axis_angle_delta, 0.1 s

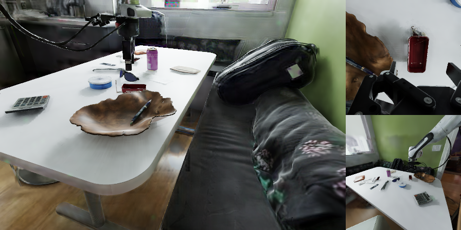R 690 57 121, -1 2 -100, 71 71 1, 88. Camera 263 -506 317, 67 54 -50, 64 -76 4

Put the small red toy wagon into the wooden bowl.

position: 0.8 -0.1 -0.8; rotation: -0.72 -0.34 -0.60 1.4
